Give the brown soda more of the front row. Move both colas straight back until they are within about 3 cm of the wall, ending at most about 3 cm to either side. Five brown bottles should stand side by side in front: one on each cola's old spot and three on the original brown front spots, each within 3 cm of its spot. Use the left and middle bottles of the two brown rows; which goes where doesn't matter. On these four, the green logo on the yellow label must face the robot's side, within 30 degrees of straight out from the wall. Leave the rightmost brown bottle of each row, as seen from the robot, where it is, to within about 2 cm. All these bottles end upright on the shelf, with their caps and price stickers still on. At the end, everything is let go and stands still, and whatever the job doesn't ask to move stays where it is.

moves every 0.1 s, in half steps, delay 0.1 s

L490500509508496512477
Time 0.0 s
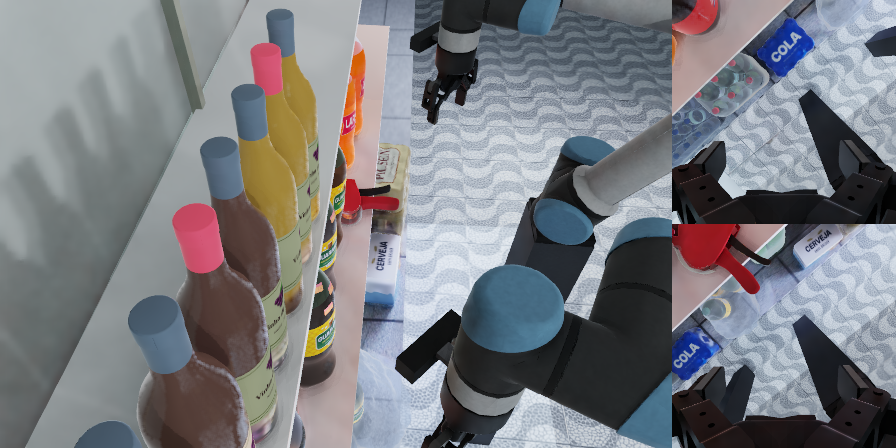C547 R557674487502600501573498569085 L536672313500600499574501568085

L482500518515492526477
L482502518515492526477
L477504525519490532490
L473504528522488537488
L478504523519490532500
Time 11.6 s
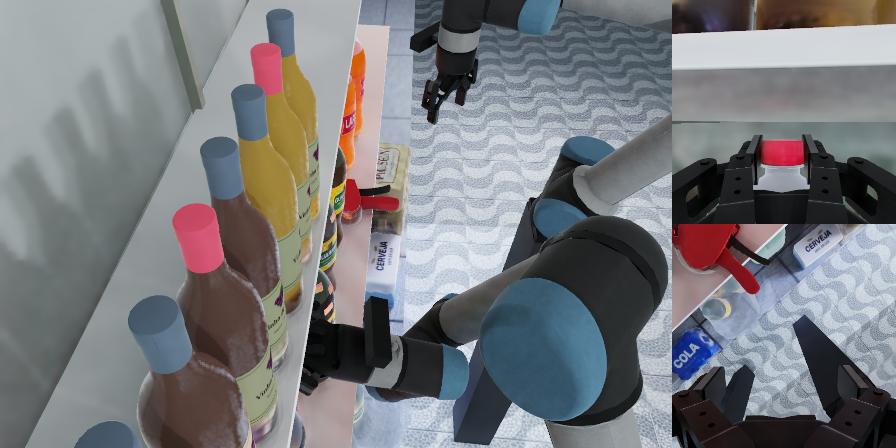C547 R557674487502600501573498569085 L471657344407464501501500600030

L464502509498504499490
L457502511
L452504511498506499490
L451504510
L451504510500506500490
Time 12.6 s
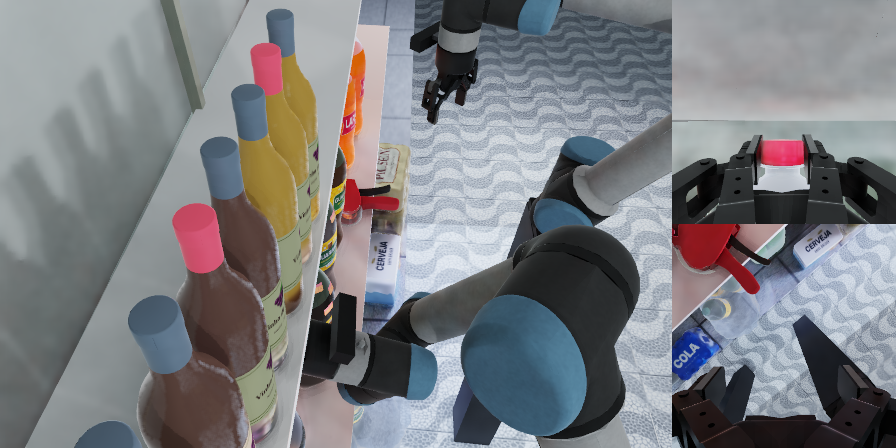C547 R557674487502600501573498569085 L459657348407464505506500600030

L461504506
L464504505
L465504505500502500490
L468506504
L468506504500504500490
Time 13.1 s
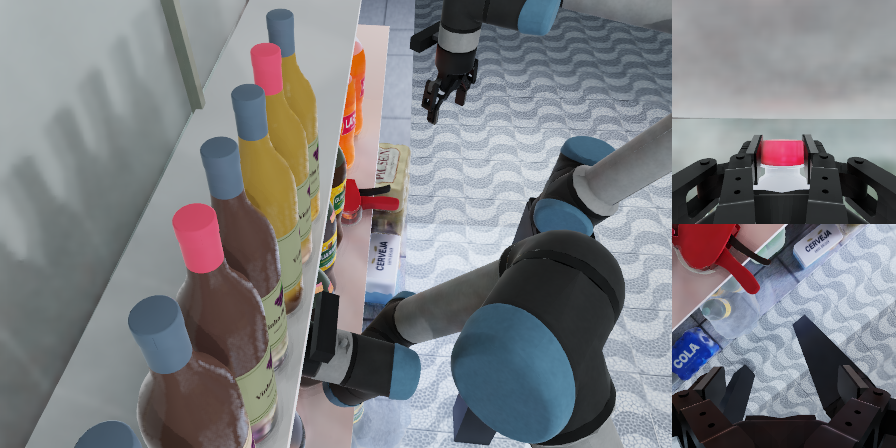C547 R557674487502600501573498569085 L453657349407464507508500600030

L471506503
L472504504
L475504503
L478504502
L480504501
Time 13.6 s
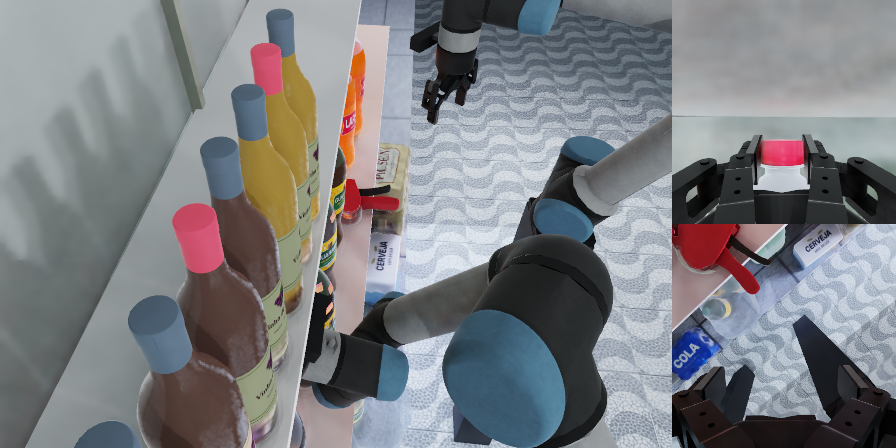C547 R557674487502600501573498569085 L449657350407464509510500600030

L482506501498502499490
L483506500
L485506500
L485506500
L486506498
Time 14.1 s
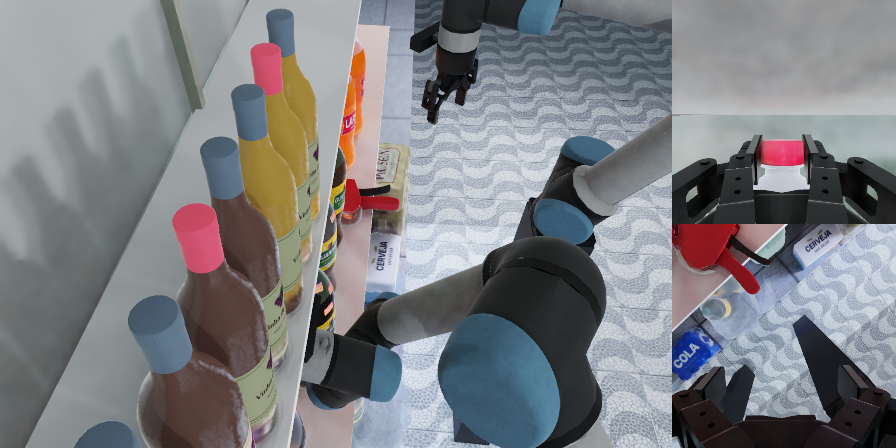C547 R557674487502600501573498569085 L447658351407464510511501599030

L487506499
L487504499
L488504497
L488504497
L490504498501500498490
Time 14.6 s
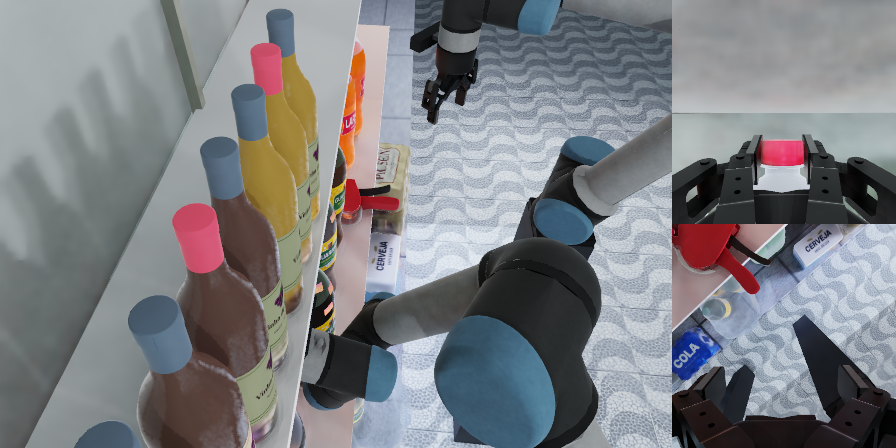C547 R557674487502600501573498569085 L446658351407464510511501599030

L490504498
L492506499
L493508497
L494510498
L495510496
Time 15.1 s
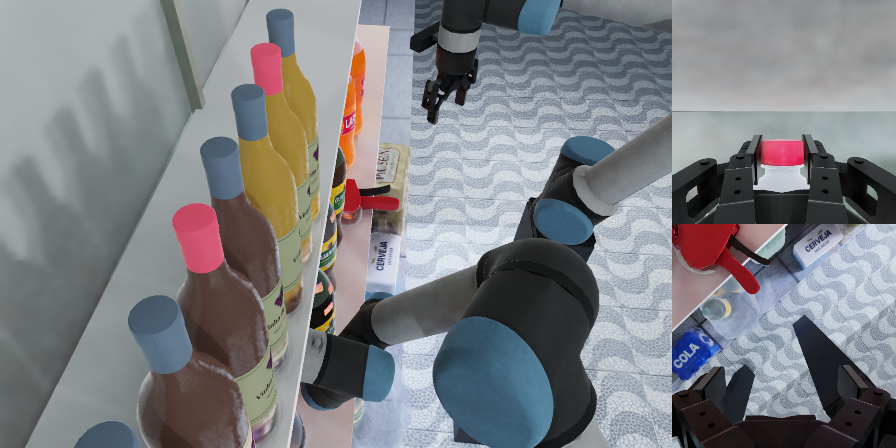C547 R557674487502600501573498569085 L445658352407465511511501599030

L497508497500500500532
L497506497502500501532
L497506497502500501532
L497506497500500500532
L497506497500500500528
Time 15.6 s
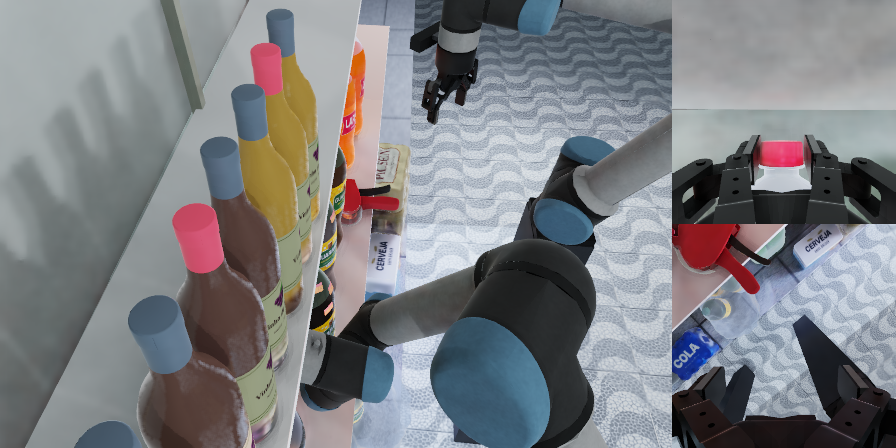C547 R557674487502600501573498569085 L445659352407464511511500599041

L497510497499500497513
L497510497
L496510498
L498508499
L498506499
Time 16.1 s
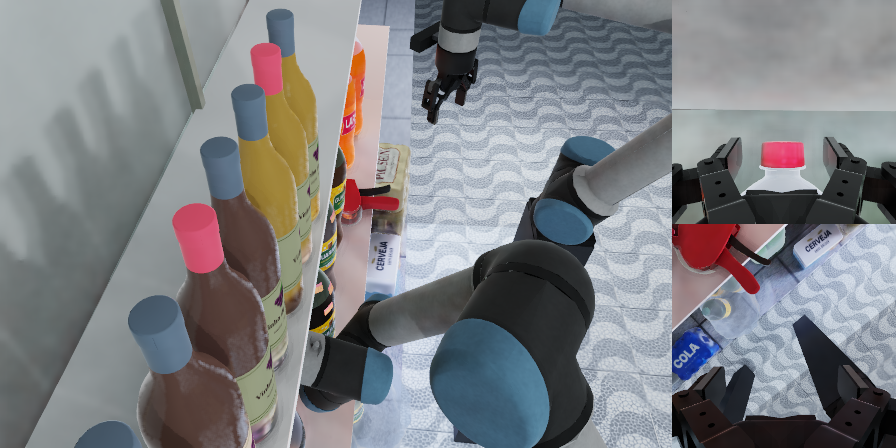C547 R557674487502600501573498569085 L444659351407464511512500599062

L500504500
hold
hold
hold
hold
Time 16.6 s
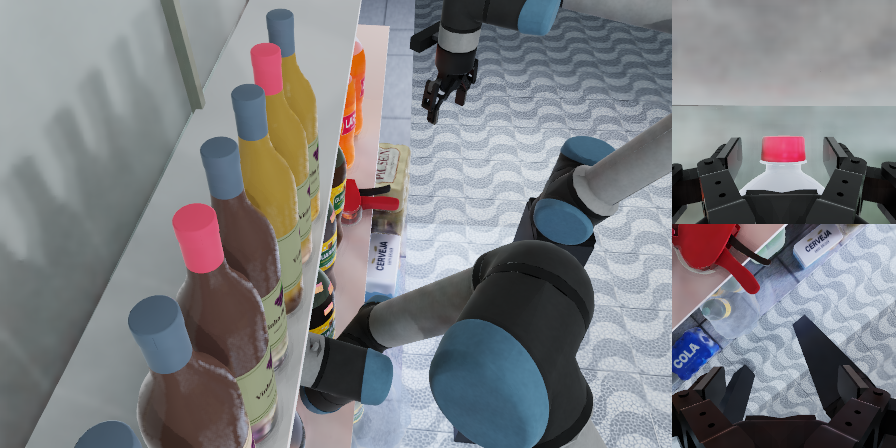C547 R557674487502600501573498569085 L444660351407465511511500599062

hold
L521496502501498503500
L569494505500496504500
L636490501500492506500
L699488488500488506500
L736490467500486504500
L735494449501486503500
L696496444502488501500
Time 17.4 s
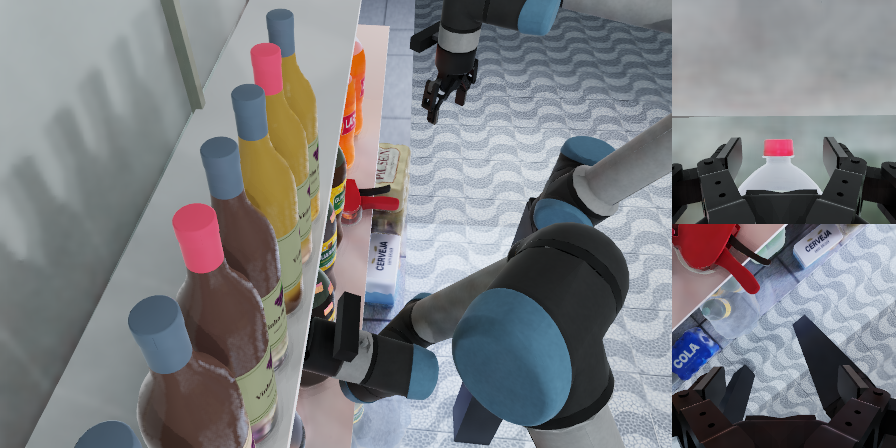C547 R557674487502600501573498569085 L465659351407463507507501600062

L633498455503492499500
L580498468
L542498482
L521498491
L510496496
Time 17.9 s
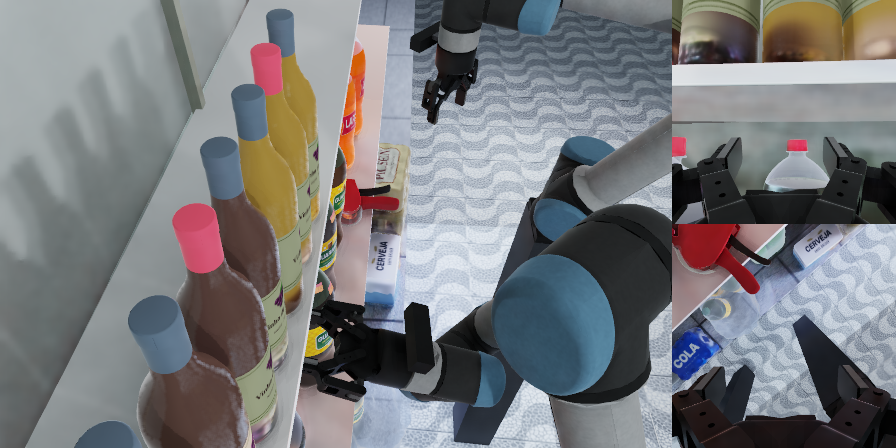C547 R557674487502600501573498569085 L485659344407463503503500600062

L505496498
L503496499
hold
hold
hold
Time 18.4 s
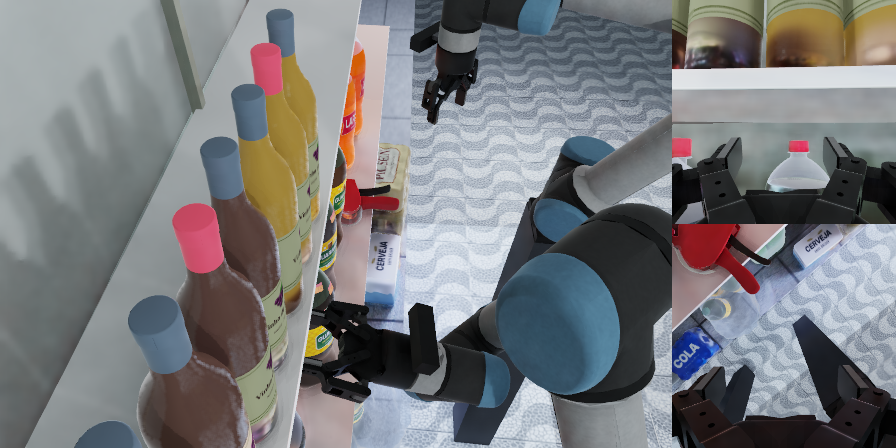C547 R557674487502600501573498569085 L486659344407463502503500600062

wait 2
L498500467
L504496394498498499500
L517496326499496497500
L526496308
L525498344
L521500396
L513502443
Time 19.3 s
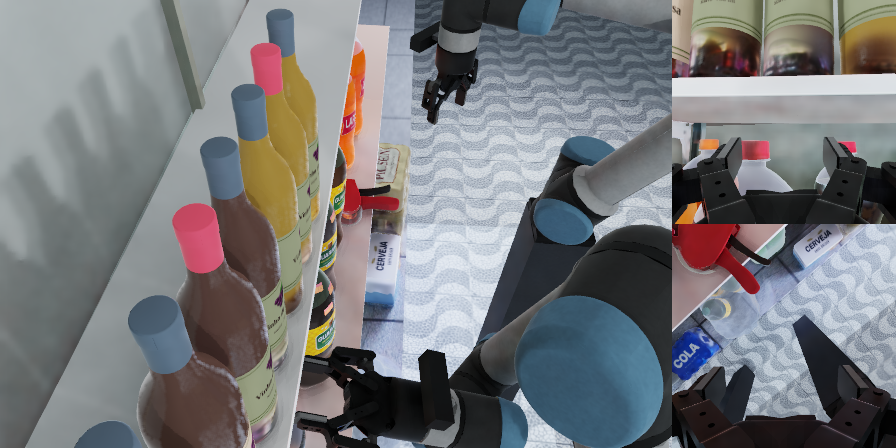C547 R557674487502600501573498569085 L488658323407464501501500600062

L508502471
L503500486
L503500493
L502500496
hold
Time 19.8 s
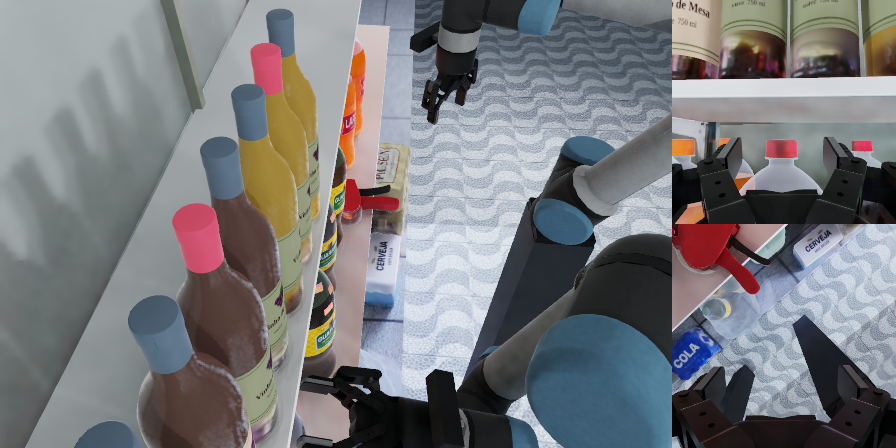C547 R557674487502600501573498569085 L489658318407464501501500600062

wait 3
L472500504
L419500504
L392500501
L402502501
L429502499
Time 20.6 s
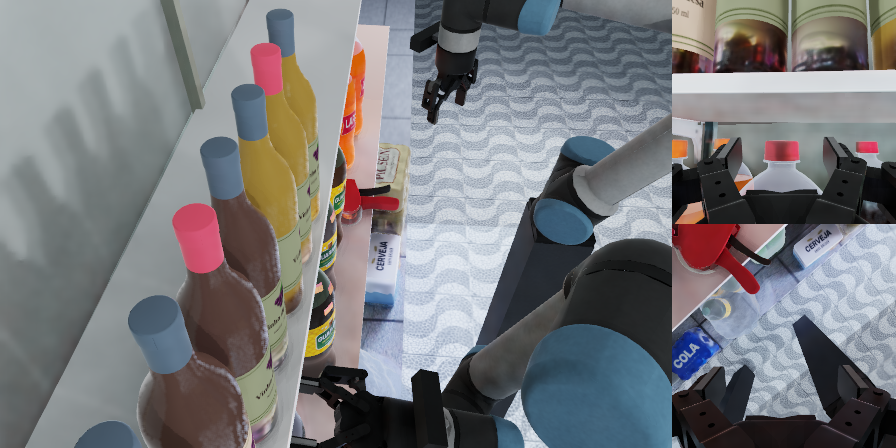C547 R557674487502600501573498569085 L482658318407464501501500600062

L457502500
L476502501
L487502501
L493502501
L496502500
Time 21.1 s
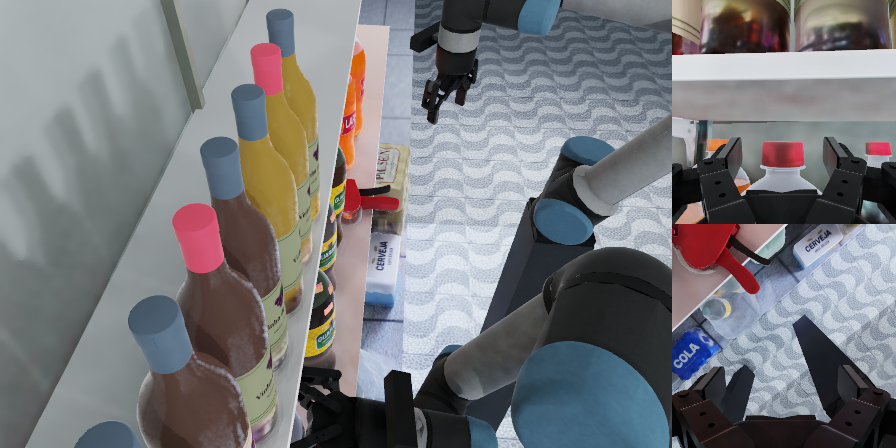C547 R557674487502600501573498569085 L476658318407464501501500600062

hold
hold
hold
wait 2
L502500501500500500460
L502500501500500500460
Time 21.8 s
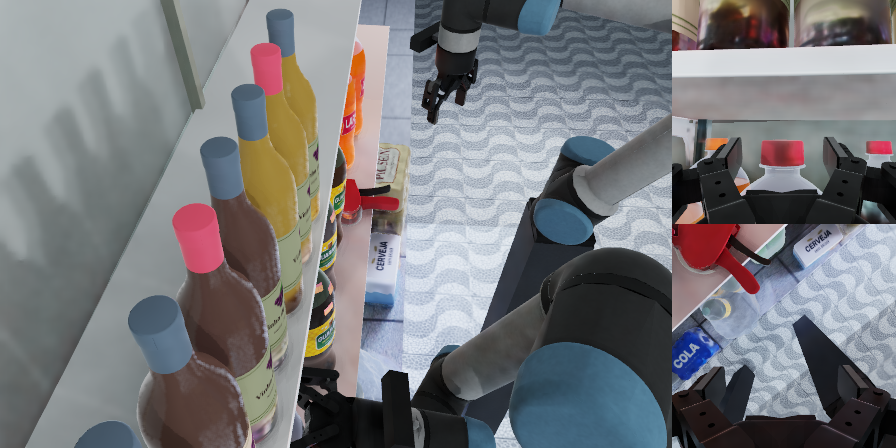C547 R557674487502600501573498569085 L475658318407464501501500600062

L502500501500500500460
L500500500
L500500500500500500460
L500500500500500500465
L499494502500500500470
